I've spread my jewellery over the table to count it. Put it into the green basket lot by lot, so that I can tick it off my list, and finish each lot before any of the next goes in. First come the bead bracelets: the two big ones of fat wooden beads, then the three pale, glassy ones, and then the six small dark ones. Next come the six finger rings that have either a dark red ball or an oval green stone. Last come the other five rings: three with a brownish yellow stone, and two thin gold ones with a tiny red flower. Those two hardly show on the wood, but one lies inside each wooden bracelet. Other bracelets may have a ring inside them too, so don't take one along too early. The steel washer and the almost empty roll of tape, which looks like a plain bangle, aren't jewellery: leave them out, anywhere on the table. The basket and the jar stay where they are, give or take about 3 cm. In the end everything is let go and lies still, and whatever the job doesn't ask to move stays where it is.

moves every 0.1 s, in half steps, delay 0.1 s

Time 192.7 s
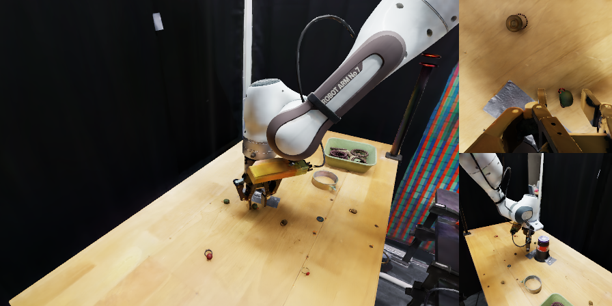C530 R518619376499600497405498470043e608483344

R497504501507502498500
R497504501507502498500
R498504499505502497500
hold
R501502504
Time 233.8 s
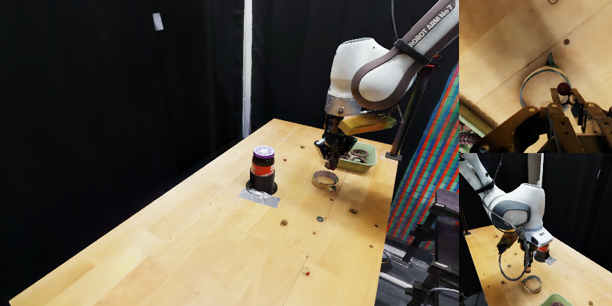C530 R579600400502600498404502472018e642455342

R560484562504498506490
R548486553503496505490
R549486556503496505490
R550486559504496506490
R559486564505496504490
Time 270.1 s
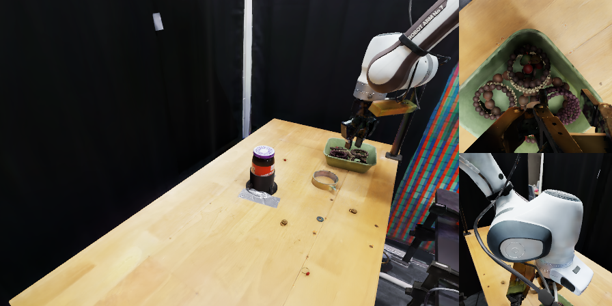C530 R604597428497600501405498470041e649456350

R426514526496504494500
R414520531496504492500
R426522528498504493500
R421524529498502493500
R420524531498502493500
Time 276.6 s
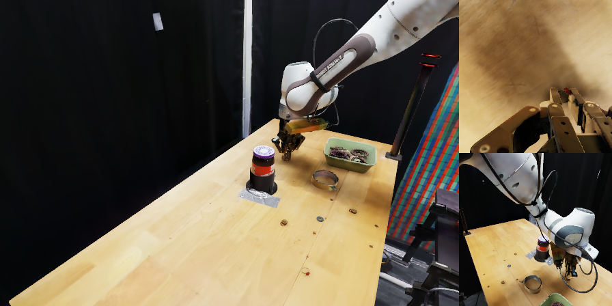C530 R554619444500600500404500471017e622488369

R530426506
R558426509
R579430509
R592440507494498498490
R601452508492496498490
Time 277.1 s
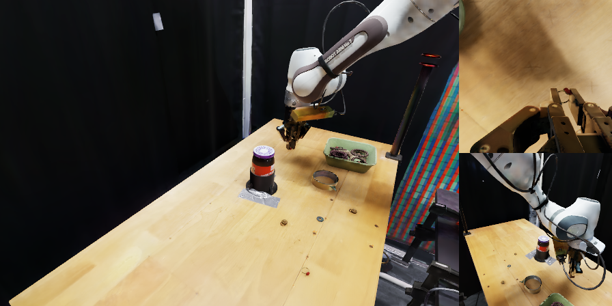C530 R561607448499600503404500472017e626481367

R603460508492496499490
R601464508492496499490
R571474500494496500490
R568474499494496500490
R569474501495496503490
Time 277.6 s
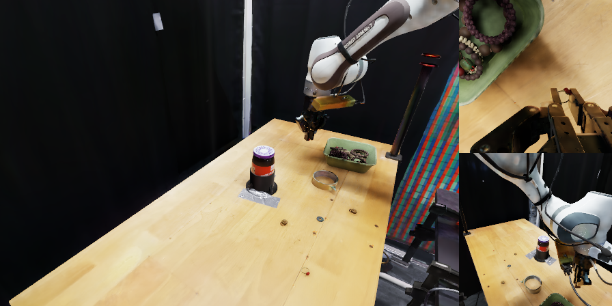C530 R578601451501600502404501473017e634473366

R580470507495496503490
R563476506495496503490
R566478509495496503490
R571482508495496503490
R580484512495496503490
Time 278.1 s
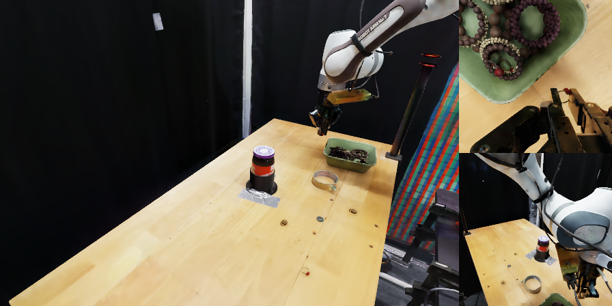C530 R591597454502600501404502472017e639469365

R587502512494498504490
R585518511496498505490
R568526510496496505490
R544538506499496504490
R522542503501496504490
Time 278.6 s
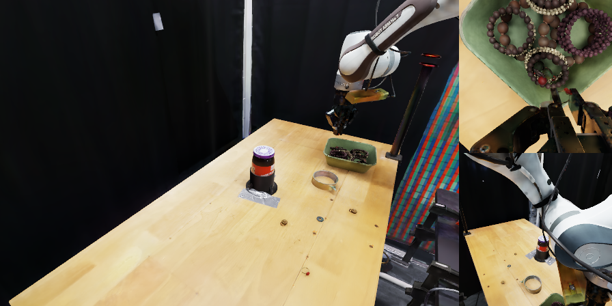C530 R608600456502600499404502472017e644467366

R507546504500496506490
R500538506500496506490
R497536510500498506490
R494532513
R494530513
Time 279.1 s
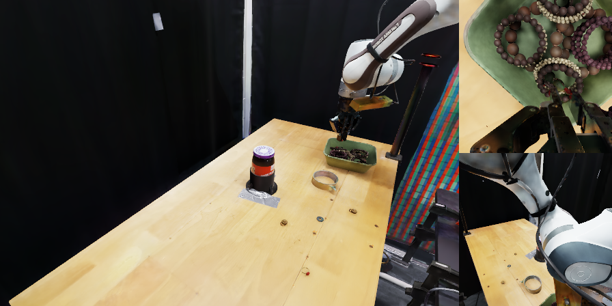C530 R610605454502600500404502472017e644468367

R492530512
R492526512
R492526512
R492526512
R492528512
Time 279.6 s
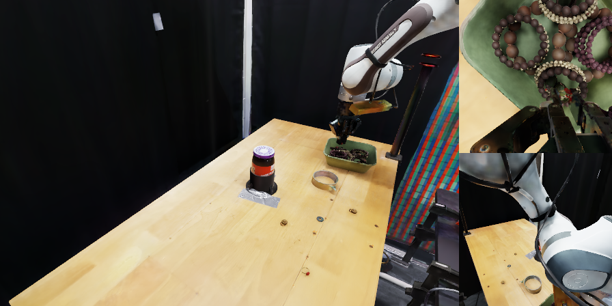C530 R610608454502600500404502472017e643469368

R490524511
R490518511
R490514511499496504490
R489510513499496504490
R489510513499496504490
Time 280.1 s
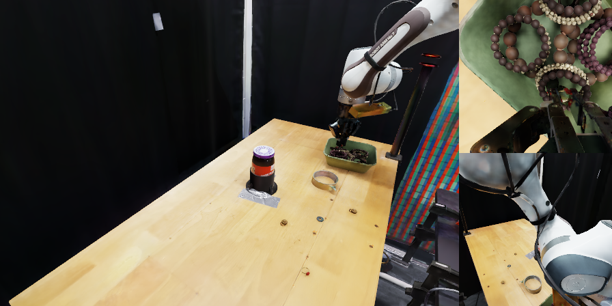C530 R610610454502600500404502472017e643470369

R489510513499496504490
R489510513
R490508511
R494506511
R496502505
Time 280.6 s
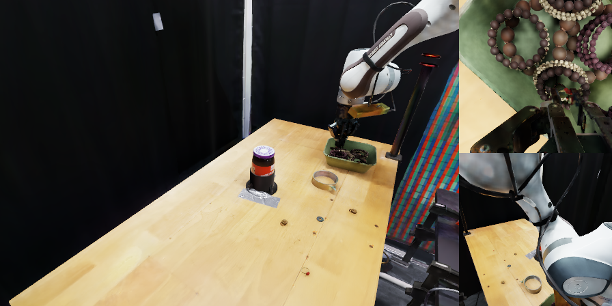C530 R609611455500600499404500471017e643471370

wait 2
R499496497
R501498496
R501498496
R501498496
R501498496
R501498496
R501498496
R501498496
R501496496500502500514
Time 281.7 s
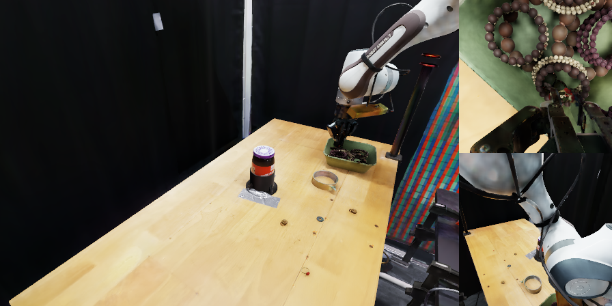C530 R609611456500600499404500470017e643472371

R501496496500502500509
R504480495500500500509
R504466495
R504436482500500500516
R504410468498500499516
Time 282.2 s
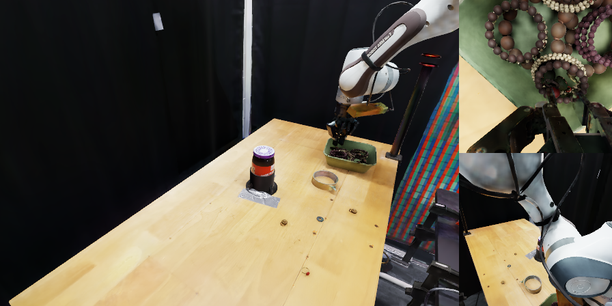C530 R608608456499600500404499471033e644469368

R500412437498500499513
R494422414
R490438396
R495460412
R496480410
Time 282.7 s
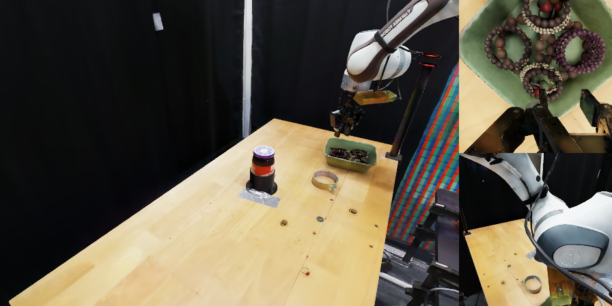C530 R605596446498600500405498470042e647462360

R496494410
R492504403
R491502424
R489504425505502497500
R488506422505502497500
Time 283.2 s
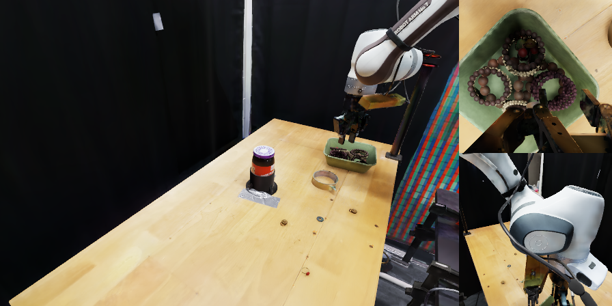C530 R603597431499600497405498470042e648457352

R486510413505502497500
R489506431507502498500
R488506429507502498500
R487506424507502498500
R484508415506502500500
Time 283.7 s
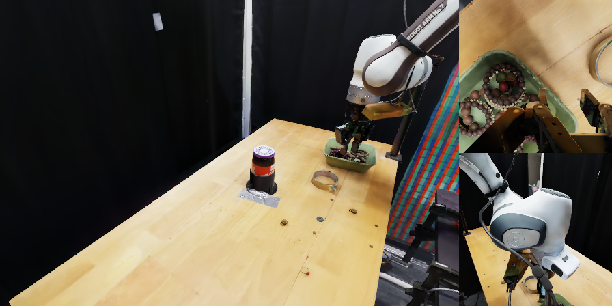C530 R599600417500600497405499470042e648455347

R487506431506502500500
R486506428
R484506425
R481508416
R484504434
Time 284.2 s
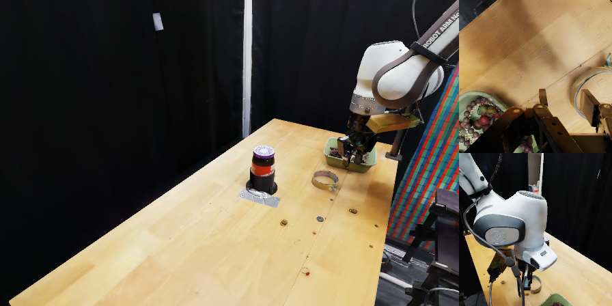C530 R596603402500600497405499470042e648453343

R483506429
R484506427
R481510418
R484506434
R483510431
